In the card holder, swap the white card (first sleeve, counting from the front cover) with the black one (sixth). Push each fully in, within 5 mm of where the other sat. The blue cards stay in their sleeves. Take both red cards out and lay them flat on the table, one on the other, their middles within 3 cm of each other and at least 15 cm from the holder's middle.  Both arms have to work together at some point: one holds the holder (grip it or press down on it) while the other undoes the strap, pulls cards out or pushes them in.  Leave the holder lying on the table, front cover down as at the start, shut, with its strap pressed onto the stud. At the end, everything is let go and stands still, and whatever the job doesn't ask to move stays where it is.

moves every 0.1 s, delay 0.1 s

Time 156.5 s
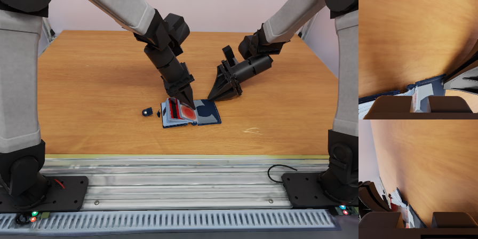C546 R526604373415550483548587514009 L514600364548588503586452516000

L512483507503500494500
L507488502501500496500
L505490501501501497500
L504491500501501497500
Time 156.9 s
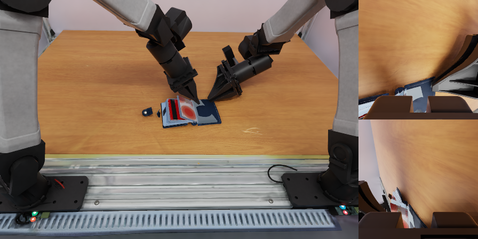C546 R526604373415550483548587514009 L516598367550586506585449516000

L503493500
L502494500
L501495500
L500495500
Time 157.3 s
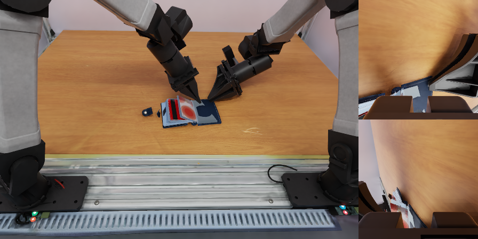C546 R526604373415550483548587514009 L517597366552585505584448516000

L500496500
L500497500
hold
hold
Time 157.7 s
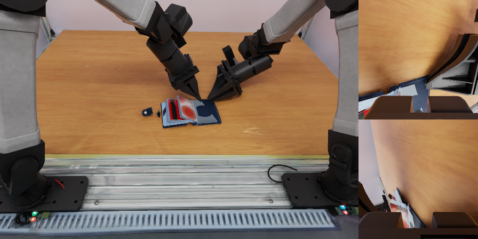C546 R526604373415550483548587514009 L518595367553585506583447515000

L499502500
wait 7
R501503500 L496498497499501500500
R500506501 L493494495499502500500
R500508501 L490490493500503500500
R499510501 L489487491500505500500
R500510502 L483492491500504500500
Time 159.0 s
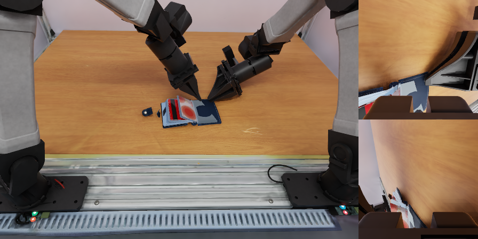C546 R526604373415550483548587514009 L517593365553585505583447514000

R500510502 L478499492500503501500
R500510502 L474504493
R500510502 L479506495
R500510502 L481506495
